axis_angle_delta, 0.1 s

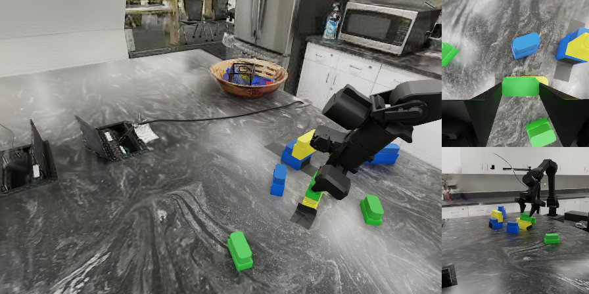R 428 68 91, 40 0 -92, 2 -100 1, 54. Camera 386 575 494, 43 -69 -58, -84 -55 4

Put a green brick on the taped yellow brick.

position: 0.0 0.0 -0.6; rotation: 0.50 0.45 0.74 0.2; gripper: 1.3
